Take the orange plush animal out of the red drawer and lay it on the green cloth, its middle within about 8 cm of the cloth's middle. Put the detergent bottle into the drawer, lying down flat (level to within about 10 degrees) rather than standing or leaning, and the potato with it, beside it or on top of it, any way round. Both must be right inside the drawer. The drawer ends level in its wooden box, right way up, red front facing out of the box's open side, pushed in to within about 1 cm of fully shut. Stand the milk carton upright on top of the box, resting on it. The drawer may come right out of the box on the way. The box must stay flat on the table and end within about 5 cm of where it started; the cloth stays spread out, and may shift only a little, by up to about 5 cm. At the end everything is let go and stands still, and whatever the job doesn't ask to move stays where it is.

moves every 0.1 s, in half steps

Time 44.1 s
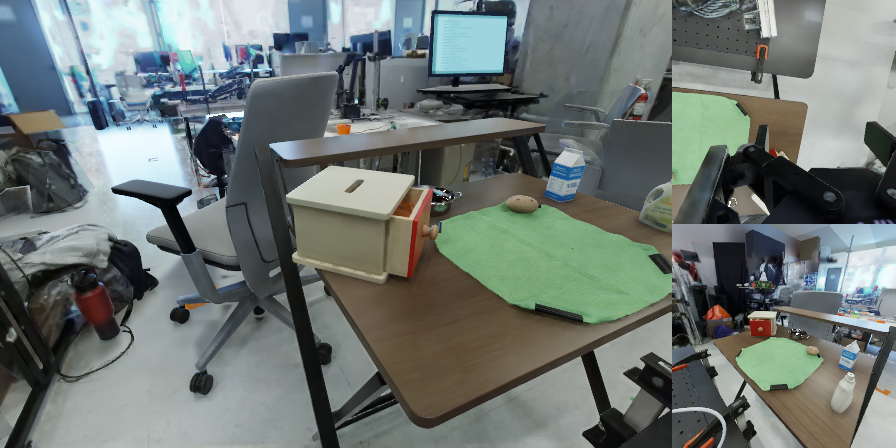C527 R564468300484597480420476445089e642387215

R493524518505496502500
R484546535510490504500
R478568551513484505500
R474580557516482506500
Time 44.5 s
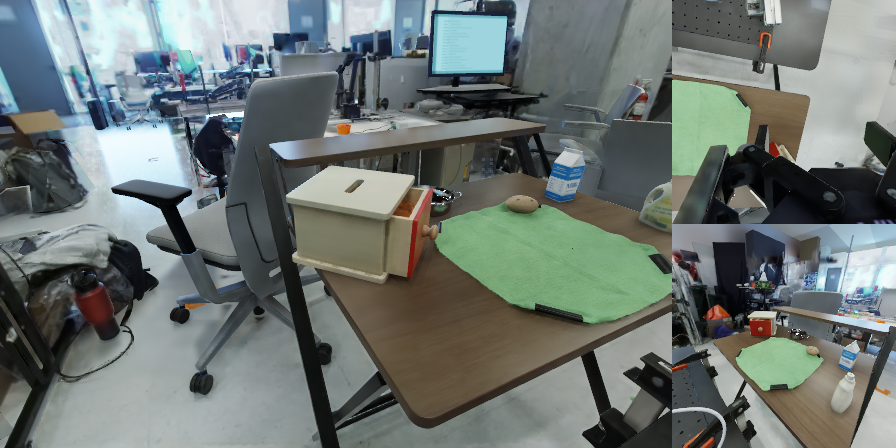C527 R563473304483597483422476442089e641387218

R471584560518480506500
R477566549515484504500
R477564549515482504495
R476562551516482506495
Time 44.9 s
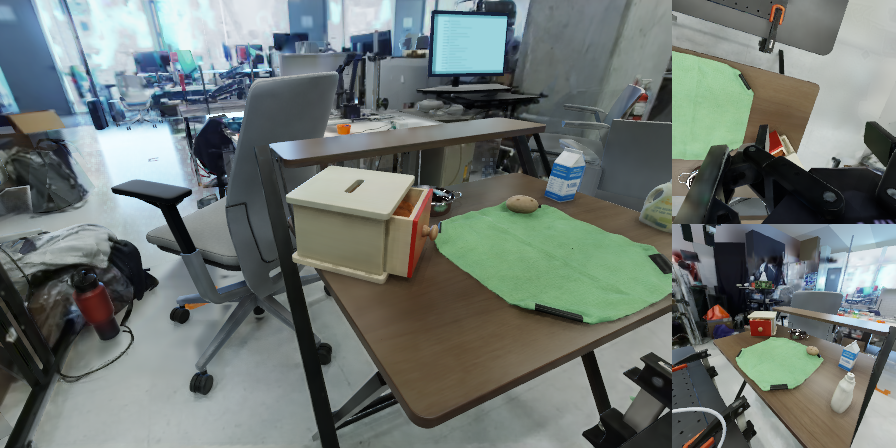C527 R559484312481598489427479435087e637386224

R474568557518480506500
R478558546513484505500
R477562549513482505500
R475566554516482506500
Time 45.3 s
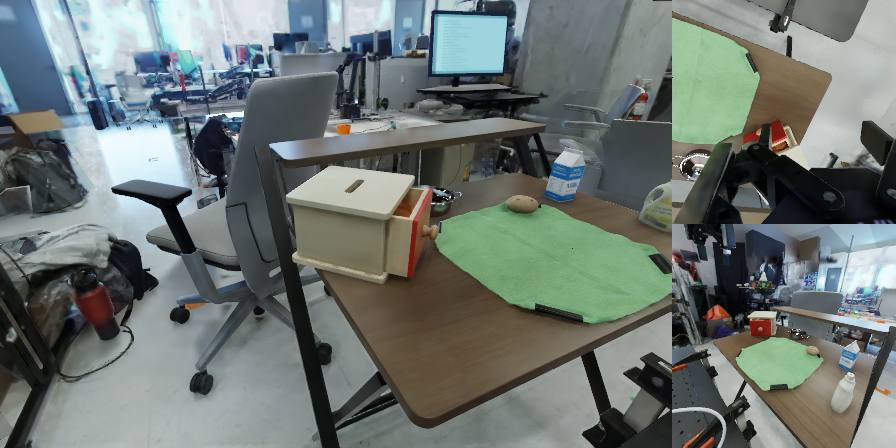C527 R556494319480598495433482428084e632385231

R473572559517480508500
R477560547514484507500
R475562548512484508500
R472564551515484509500
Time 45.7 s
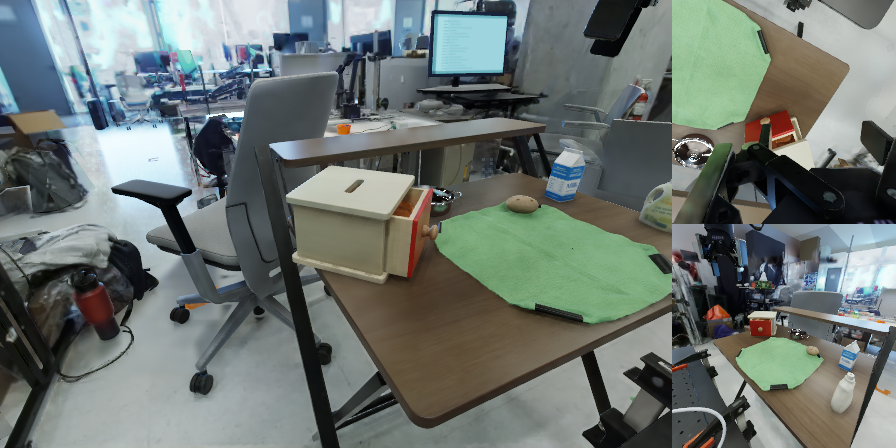C527 R553503326478597500439486422084e627386238

R468570557515482511500
R473560549512484508500
R474562550514484507494
R471562558516484506494
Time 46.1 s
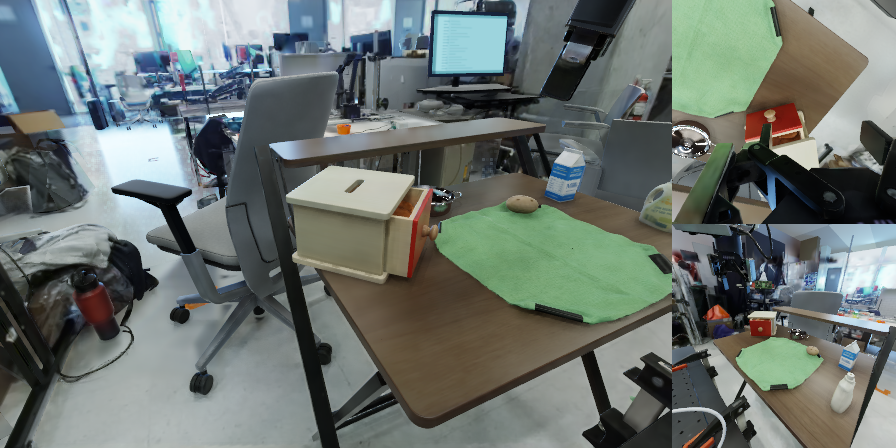C527 R550513332474596505445490417081e621387246

R466566567517482508495
R469556559514484507500
R469556559513486505500
R467550555513486505500
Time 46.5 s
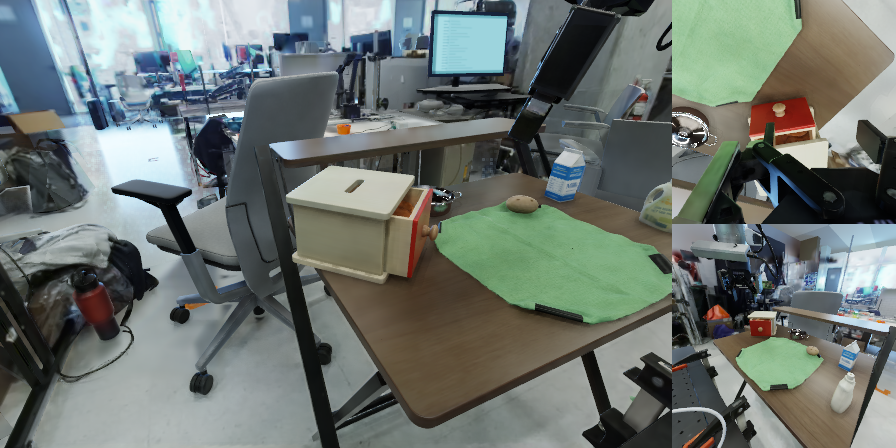C527 R548522339471595509451494413078e615391254

R466544552513486505500
R470538547511488506500
R475532543509490507500
R483520538509494505500
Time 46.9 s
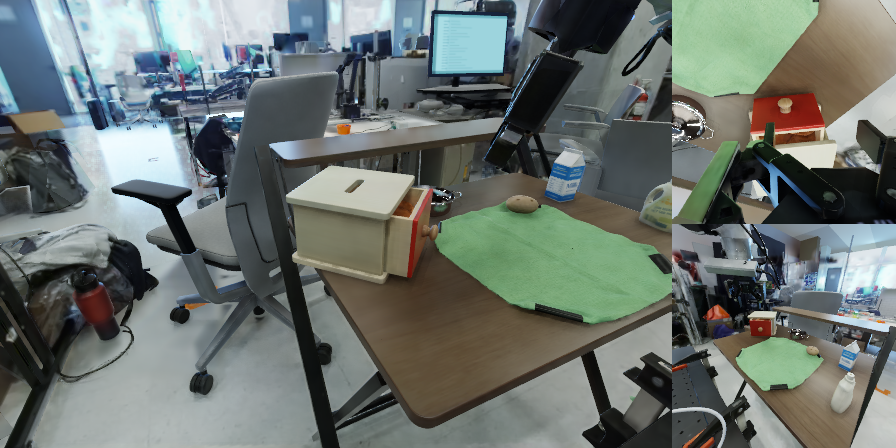C527 R545528343469594512456496411078e610394260

R486516534508494503500
R486512532506494504500
R484510529506494504500
R487512530506494504500
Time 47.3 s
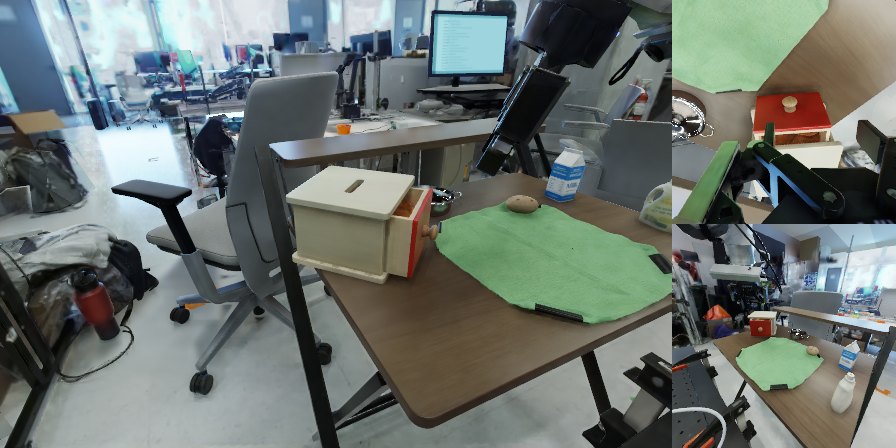C527 R544531345468594513458498409078e609395263

R487512530506496504500
R487514530506496504500
R488510527506496504500
R490506522506496504500
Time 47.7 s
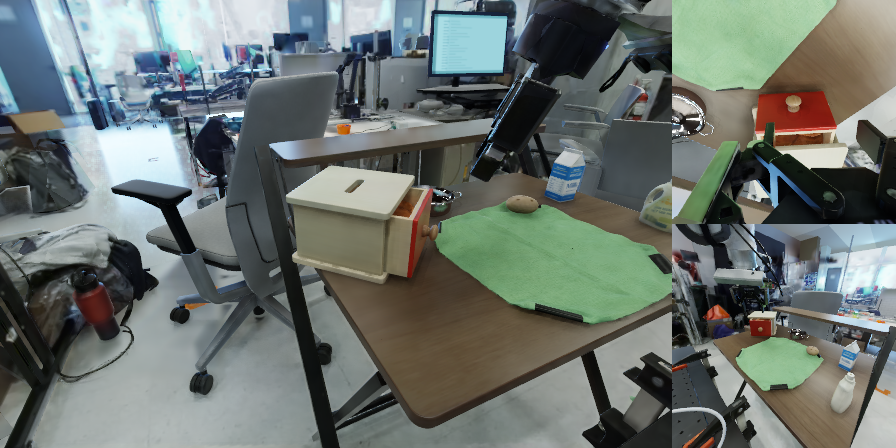C527 R543533346467593513459499409078e608397265

R491500519505498502500
R493498518
R492496517
R494496516
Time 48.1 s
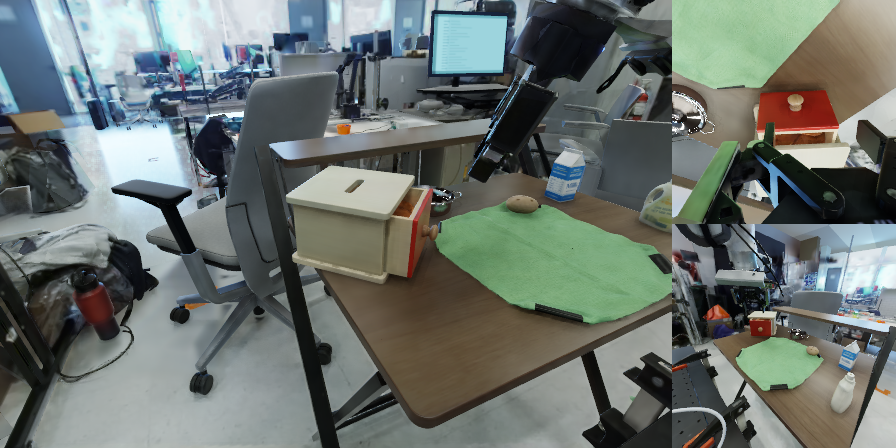C527 R543533347467593514459499409078e607397266

R495498513
R498500510
R498500505
hold
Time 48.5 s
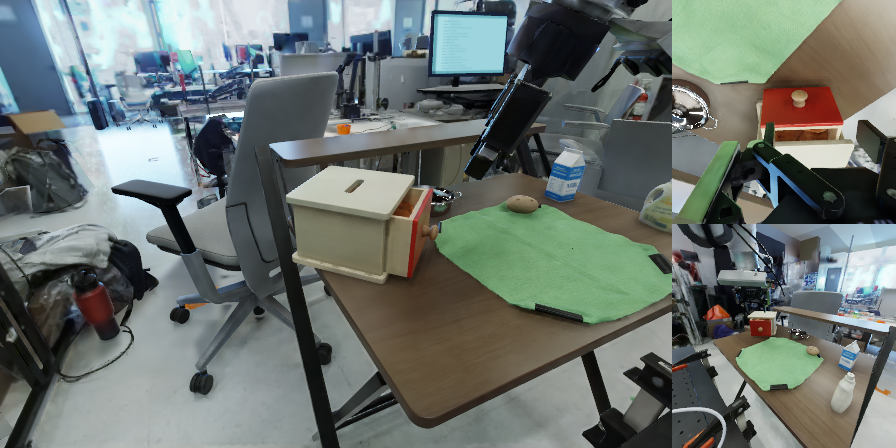C527 R542533349466593515459500409078e607398266

hold
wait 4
R495522504500500500491
R488546507500500500491
R479574513500498500483
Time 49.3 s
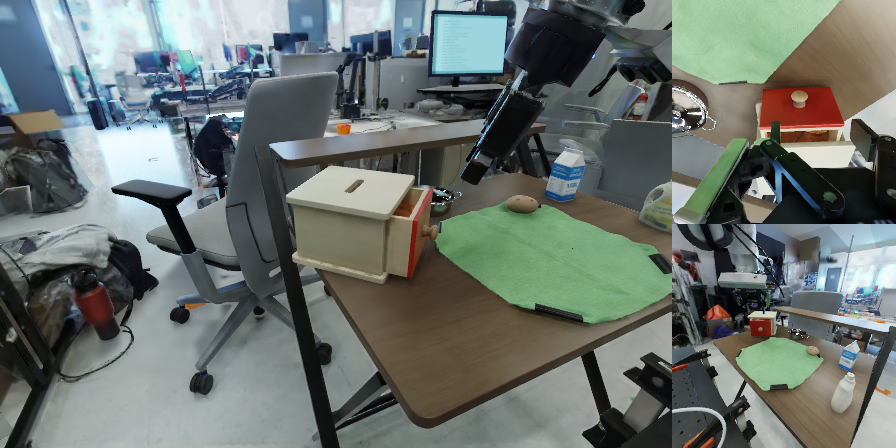C527 R541535349466593515460500409068e606399268

R475592517500498500491
R473594523500498500492
R474584522
R474570522
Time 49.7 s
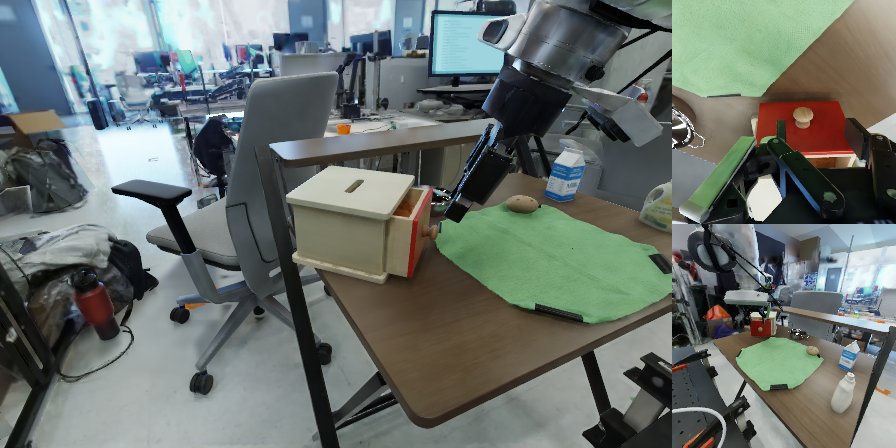C527 R539548350466593515460500408060e602406277

R477554518
R481540517
R484530513
R488522512
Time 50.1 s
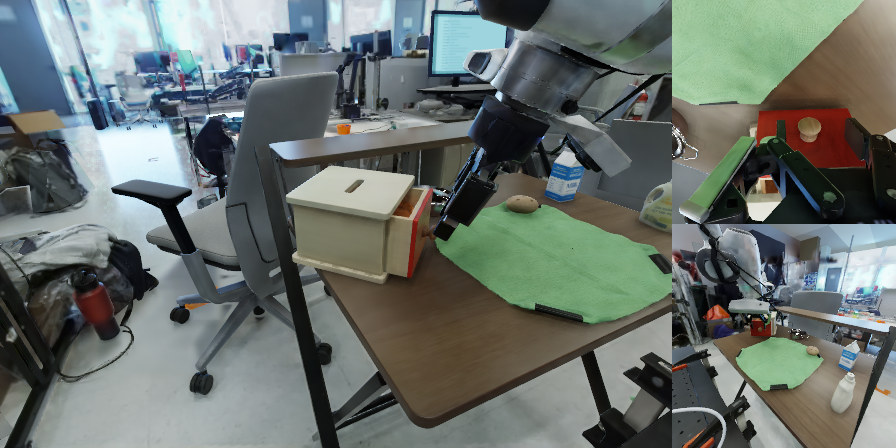C527 R536554352466593515460500408060e600412282

R489520509
R488518507
R490520507
R490520507
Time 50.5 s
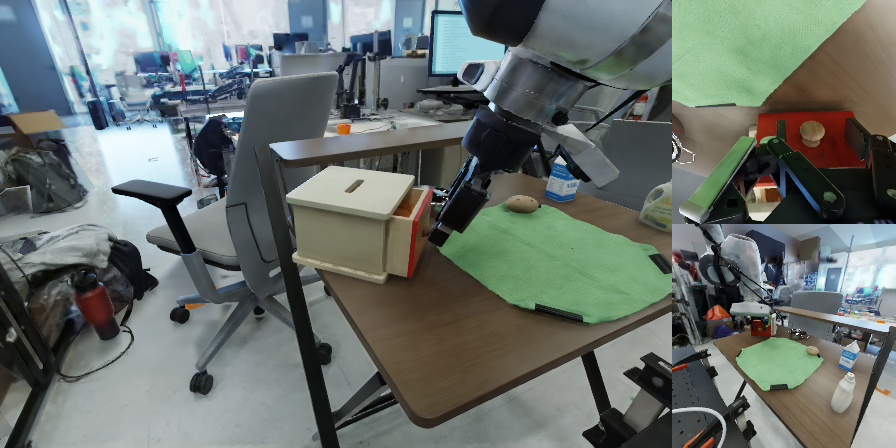C527 R535557352466593515460500408060e599414283

R492516506
R493510505
R495506504
R495502504
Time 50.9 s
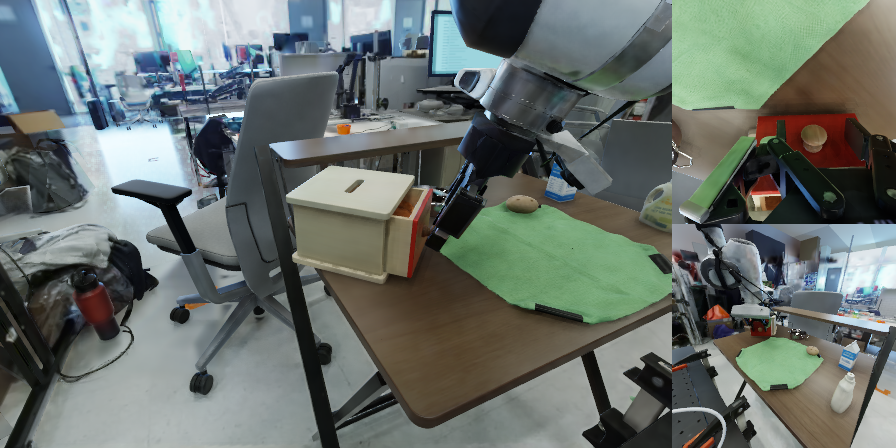C527 R535559353466593515460500408060e598415285

R497500503
hold
hold
hold
hold
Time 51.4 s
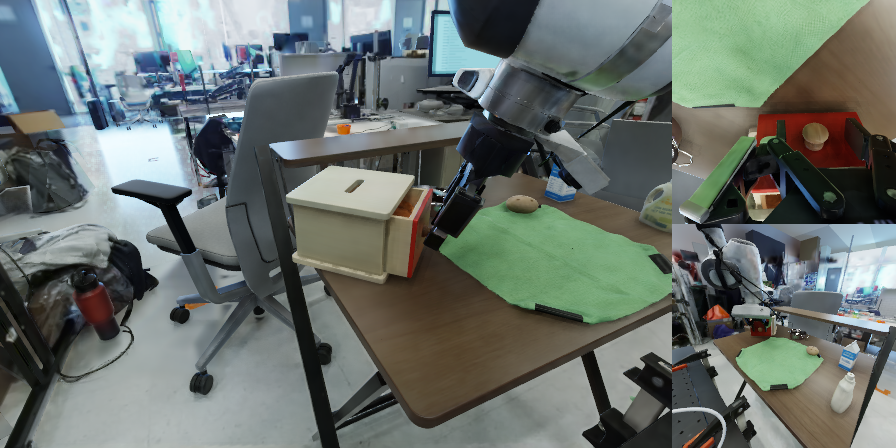C527 R534559353466593515460500408060e598415285

R500500500500500500460
R500500500498500501460
R500500500498500501460
R500500500498500501460
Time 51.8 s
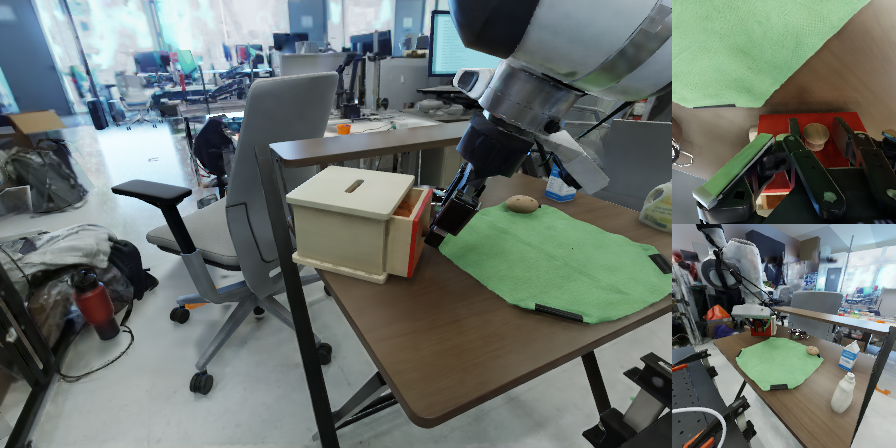C527 R534559353466593515460500408033e598416285

R499500498500500500463
R499500498500500500473
R499500498500500500478
R499500498500500500478
R499500498500500500478
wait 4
R510498493
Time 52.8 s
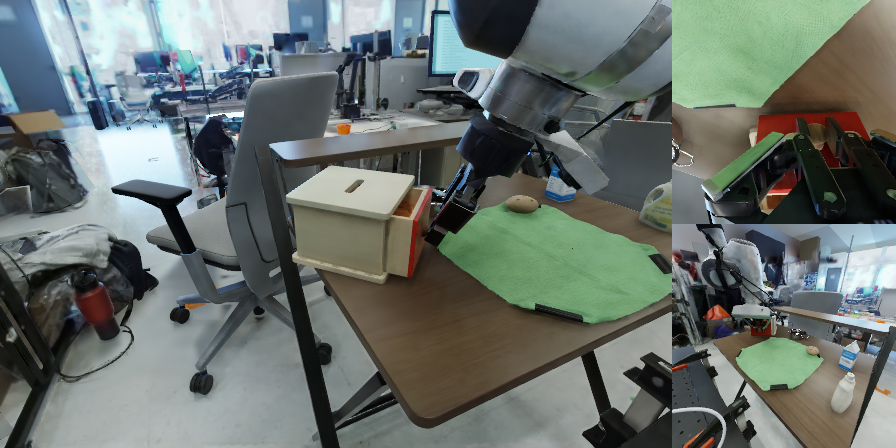C527 R534559353466593515460500408023e598416285

R519498490
R536498482
R553498475
R565496468
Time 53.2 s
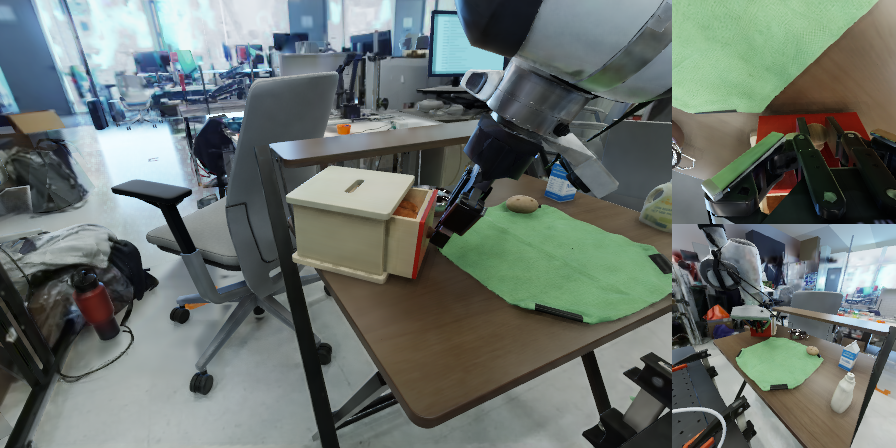C527 R537559353464592515460500408023e601415286

R572494465
R562492467
R562492467
R557490469
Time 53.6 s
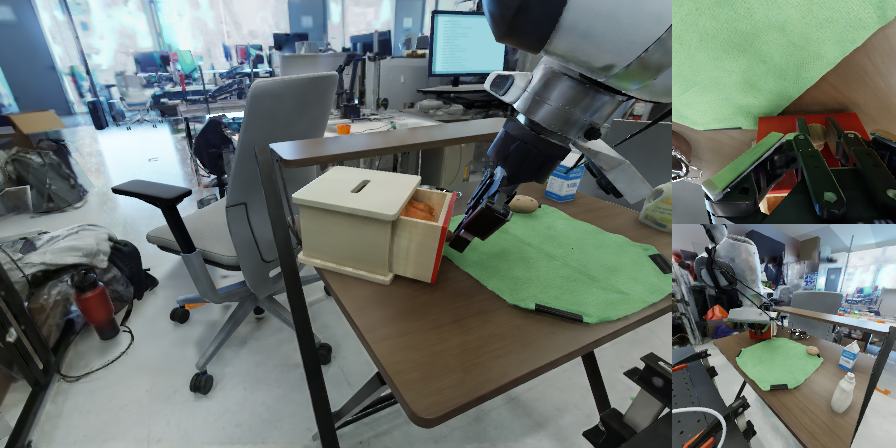C527 R543560350464592515460499408024e606414288

R552490469
R548490471
R544488475
R540486476
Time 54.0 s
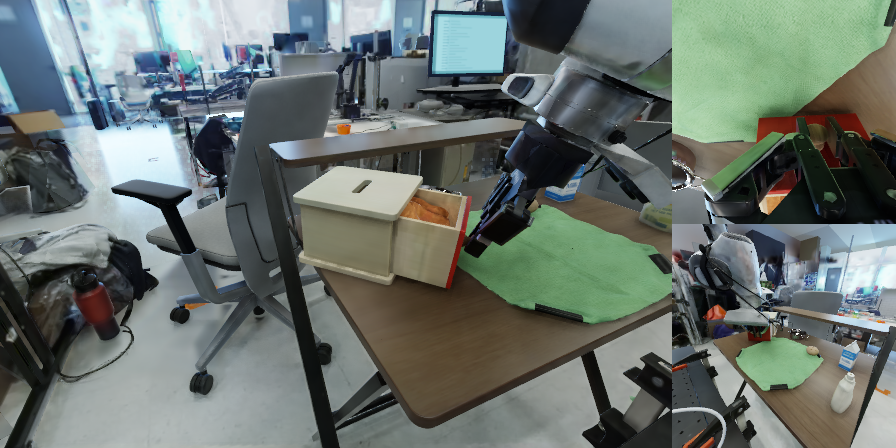C527 R547560348464592515460499408024e610414289

R536484478
R534484479
R533484481
R528482484
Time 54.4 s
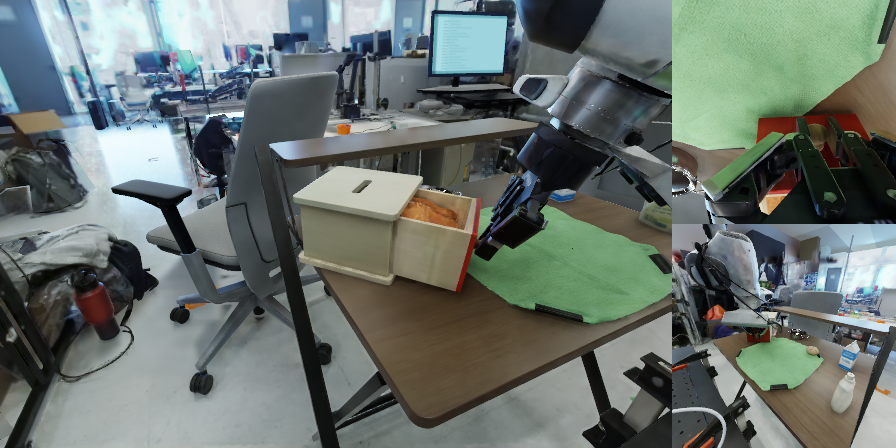C527 R550561347464592514460499408024e612413289

R522482486
R519482488
R515482489
R515482489
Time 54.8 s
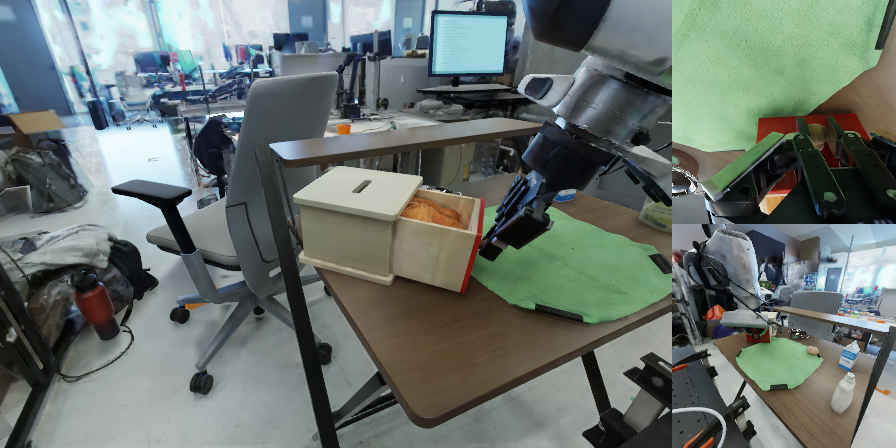C527 R551560346465592515460499408023e613413289

R513484490
R510486493
R505492496
hold
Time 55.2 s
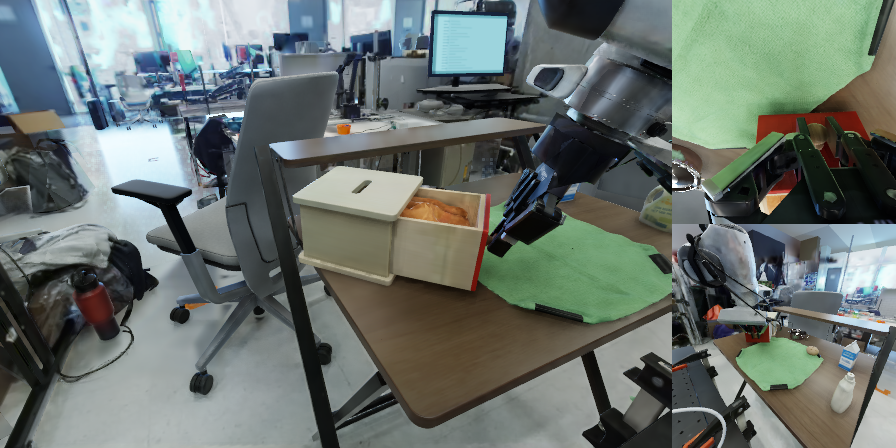C527 R553558345466593515460501408023e614410287

hold
R496504500
R496504500
R496504500
R496504500
R496504502
R496504502
R496504502
R496504502
R502504495498504501490
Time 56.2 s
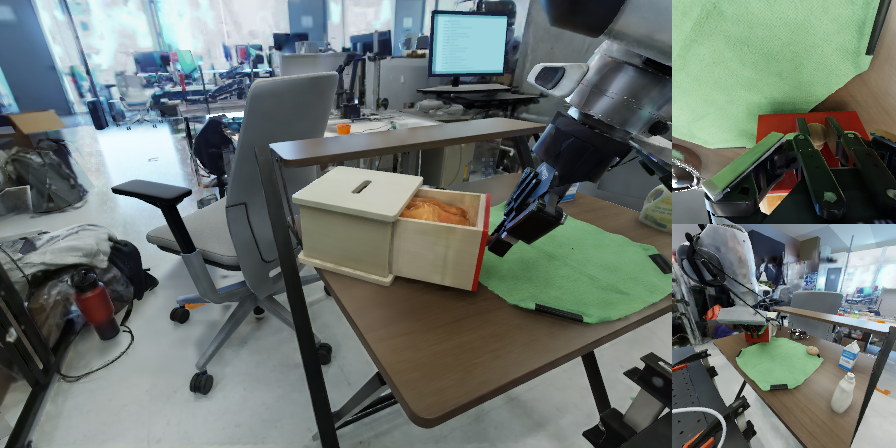C527 R553558345466593515460500408023e614410287

R509504490498506501490
R512508488499506503490
R515512489502506504490
R515518494504504505490
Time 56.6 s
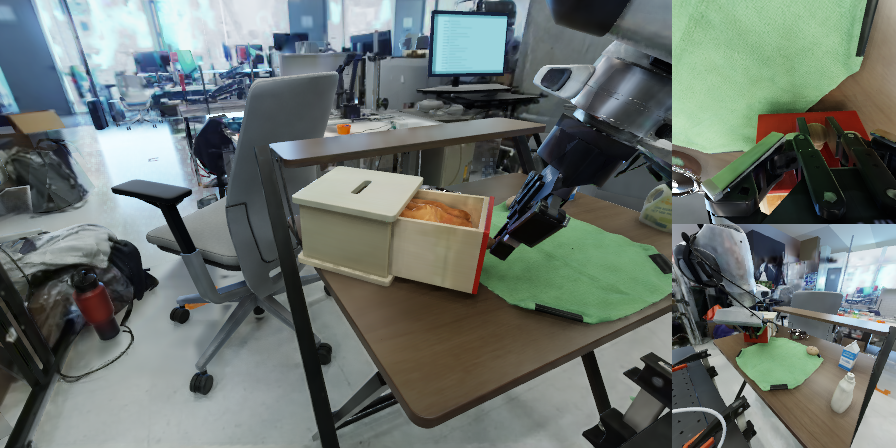C527 R553558343464592515457498410023e617411288

R514522498507500506490
R512520502506498504490
R510516504505496502490
R509512505504496500490
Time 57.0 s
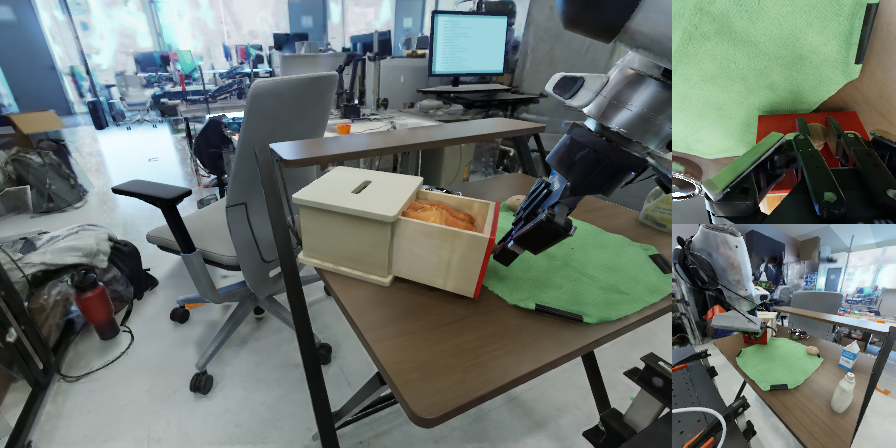C527 R554560342461591516456497410023e624415293

R507508506506496498490
R505506507506496498540
R505506507505496496540
R504506505506496498540
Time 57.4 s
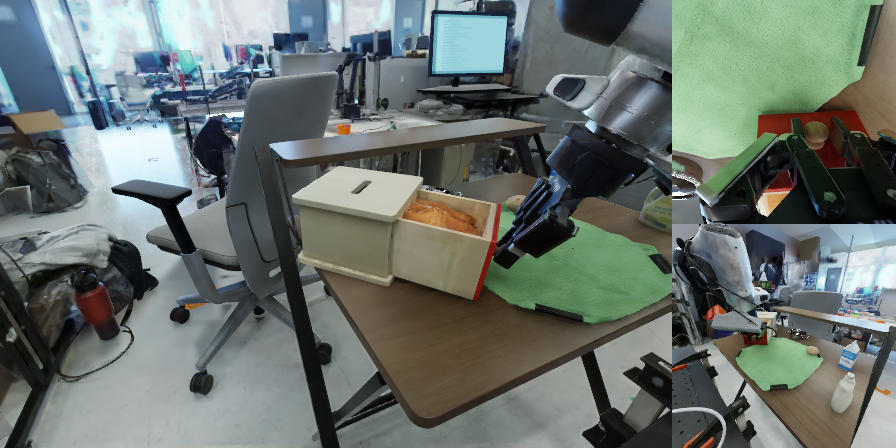C527 R554560342462591517456498410037e625416294

R504504505504498498531
R503504501502498499522
R502504499500500500513
hold
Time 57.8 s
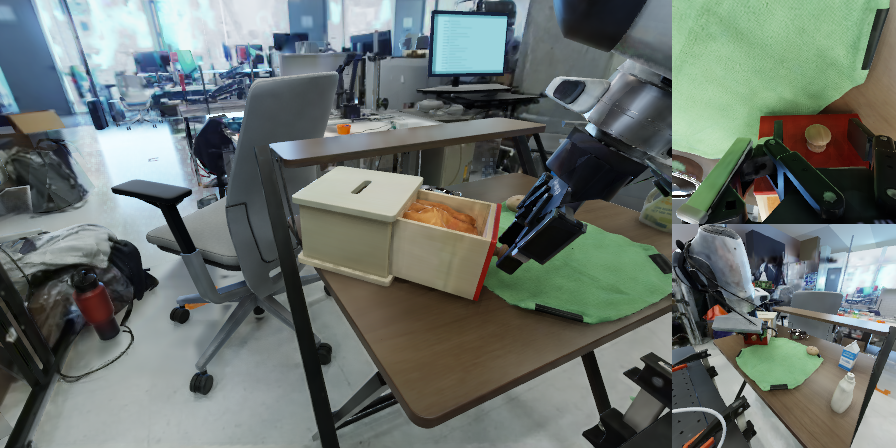C527 R555561343462591518457500410064e625417295

hold
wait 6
R504476498
R506454498
R509414496499500498500
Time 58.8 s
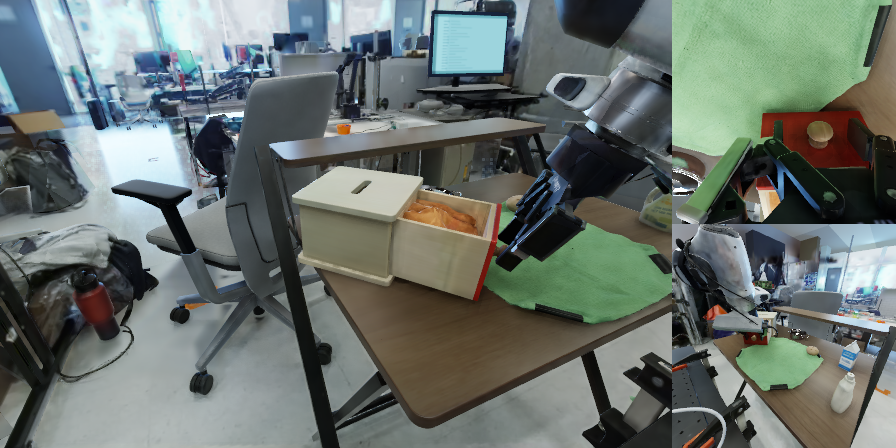C527 R554559343462591518457500410064e624415293

R509380492496500495500
R501376493493502488500
R492380492494504485500
R471376493491504480500
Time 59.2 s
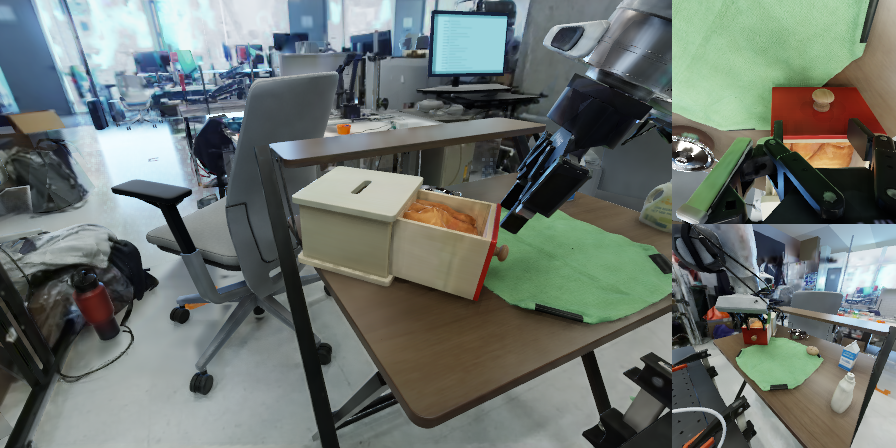C527 R554547346466593516460501408064e616403279

R476404484490506482500
R467422494485508476500
R457434505482508468500
R454448515482510468500
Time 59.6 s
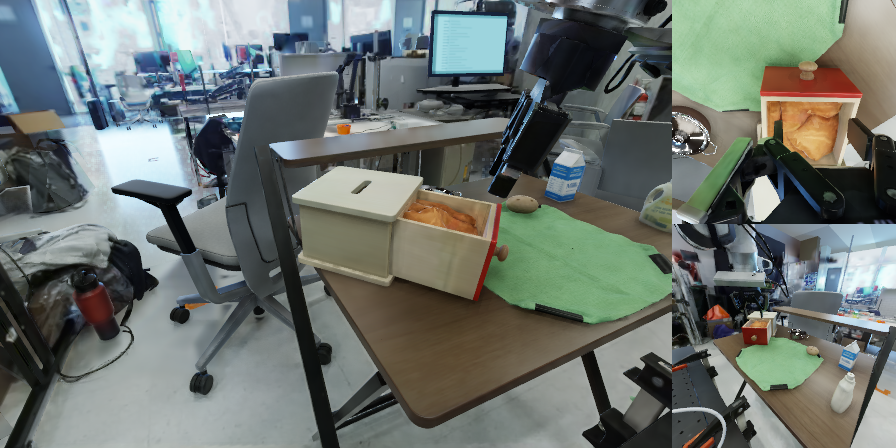C527 R548536346478597510461501408064e609397267

R455456521485510476500
R463466520488510481500
R475478517491508484500
R481486517492508486500
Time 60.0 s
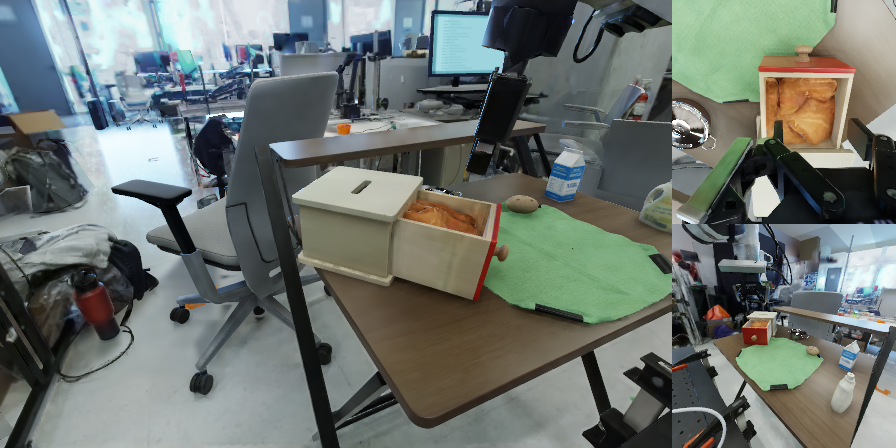C527 R543531348487599506460501408064e606398266

R482490514493508488500
R481488512493508488500
R479486513493508488500
R481484510493506490500
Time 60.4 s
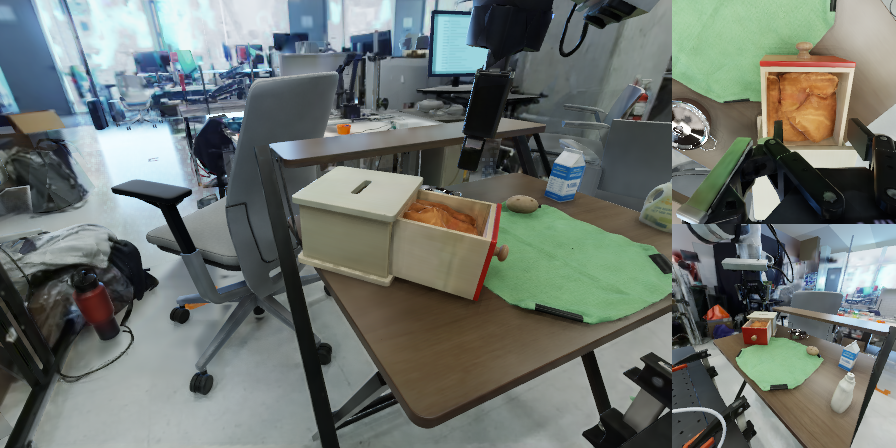C527 R541530349491600504460500408064e604399267

R484486509494506492500
R490490507497506493500
R493492505498508494500
R497492503498508494500
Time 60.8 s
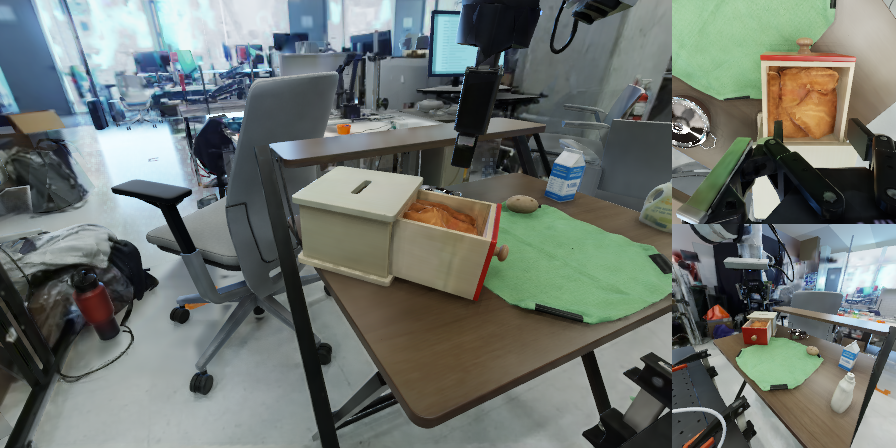C527 R539530350493600503460500408064e603400268

R496490502498508496500
R496490502498506496500
R496490502
R497494499
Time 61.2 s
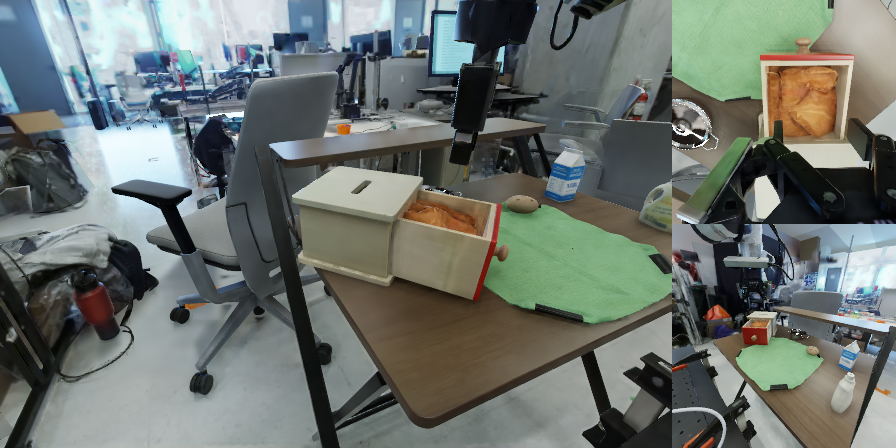C527 R539529350494600503458500409064e602400267

hold
hold
hold
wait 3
R498526501
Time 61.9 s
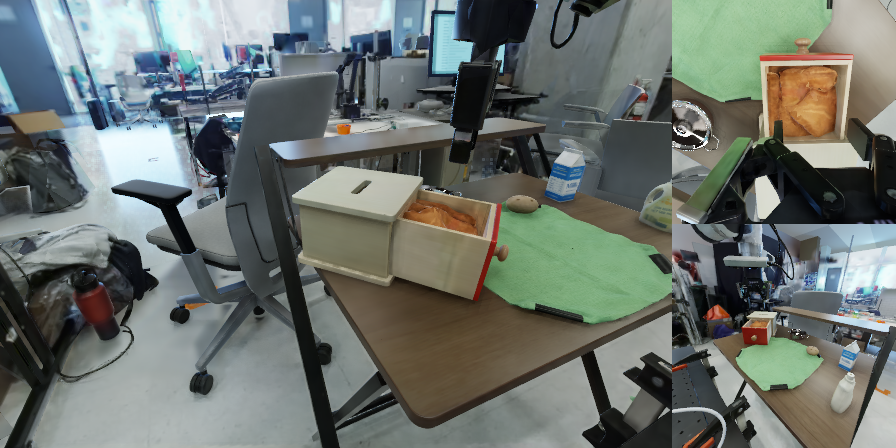C527 R539529350495600503457500410064e601401268

R494550501501502502500
R490578502
R484596504
R484584504
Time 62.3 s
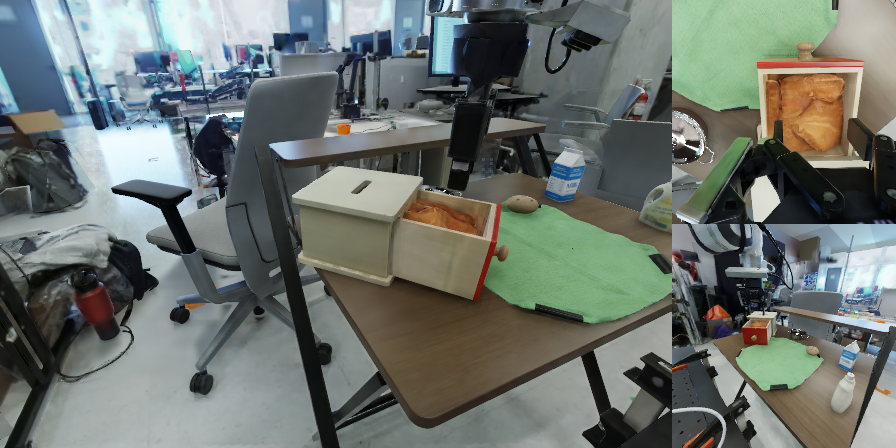C527 R540539349496600502457500410064e599404271

R483574505501502506500
R480560509501502506500
R480540509501502508500
R482536508501502508500
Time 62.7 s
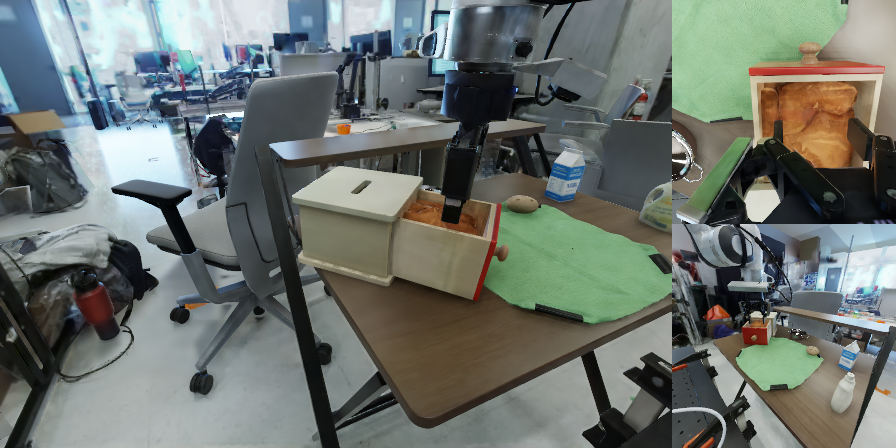C527 R539548349497600502457501410064e595409275

R483532507501502508500
R485530506501502508500
R486526508501502506500
R486522508501502506500
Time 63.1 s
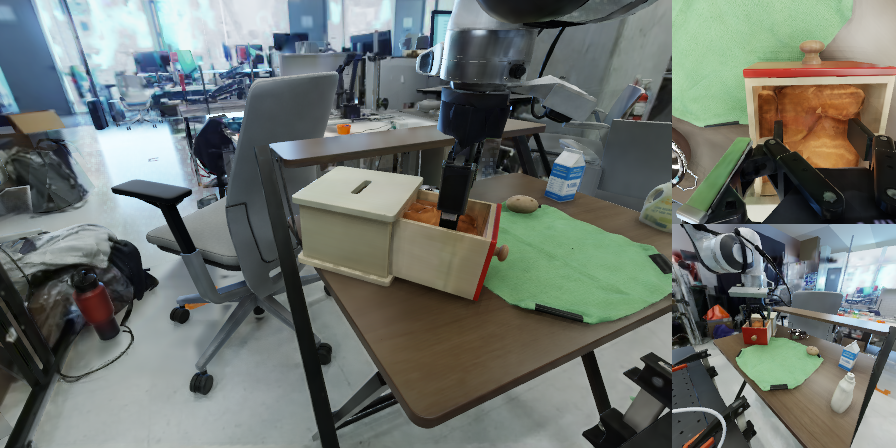C527 R538552349497600502457501410064e593411276

R486520508501502508500
R486520508501502508500
R487522505501502508500
R487522505501502506500
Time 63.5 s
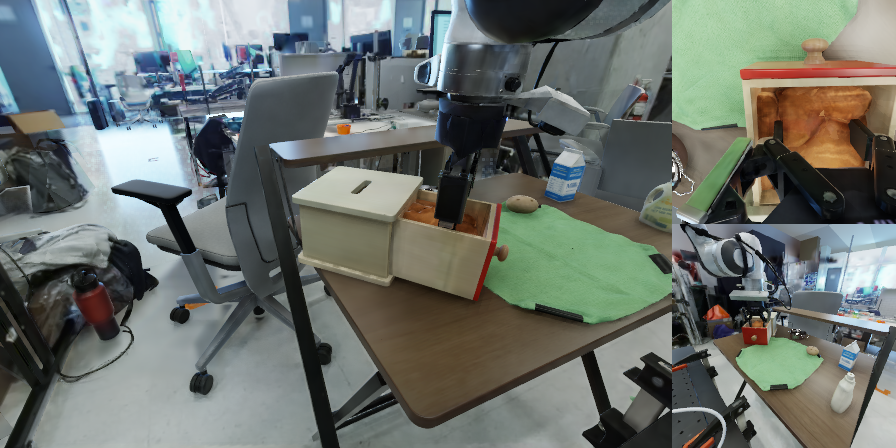C527 R538555350497600503457501410064e592413277

R487514505501502506500
R488508507501502508500
R488502507501502508500
R489500505501502508500
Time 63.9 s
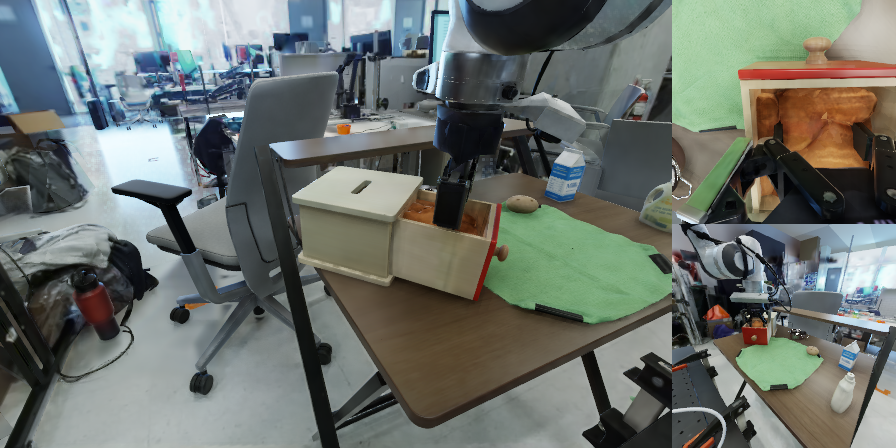C527 R538557350497600503457501410064e592414278

R489500505501502508500
R489500505501502506500
R493502503
hold
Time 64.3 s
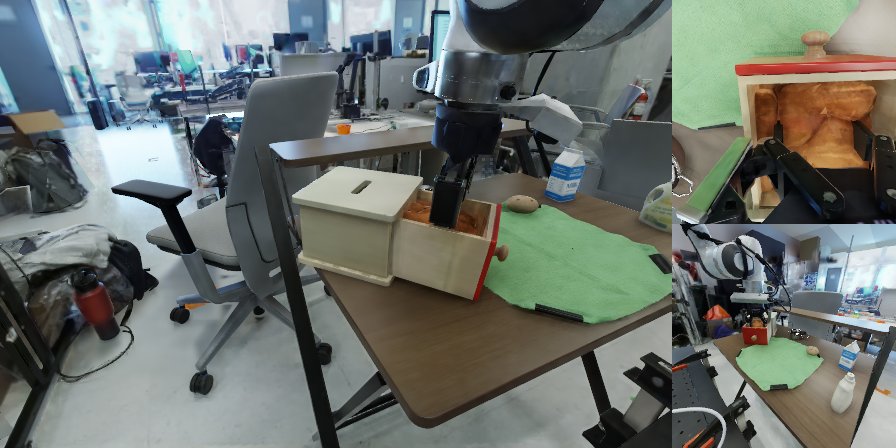C527 R537557350494600503455500410064e592414279

hold
hold
hold
hold
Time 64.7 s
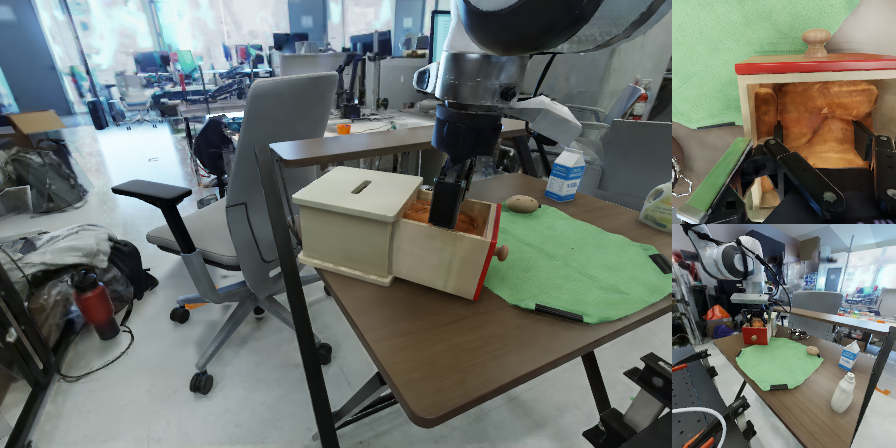C527 R537557351494600503456500410064e592414279

hold
hold
hold
R502500499500500500460
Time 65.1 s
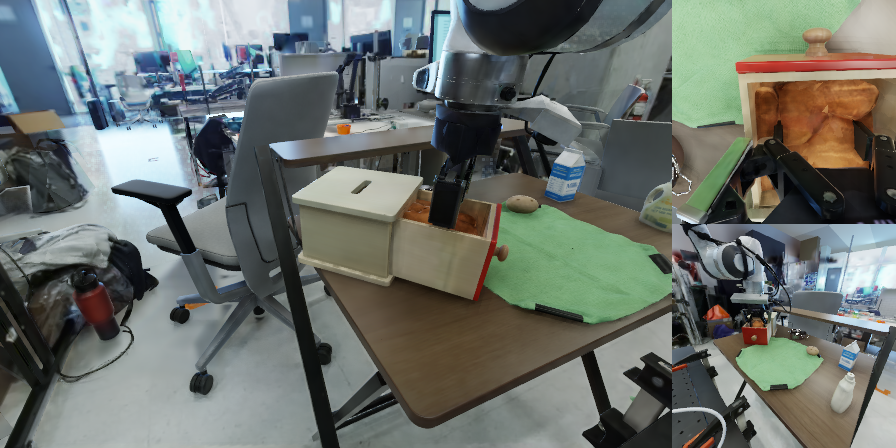C527 R537557351494600503456500410063e592414279

R502500499500500500460
R502500499500500500460
R502500499500500500460
R502500499500500500460
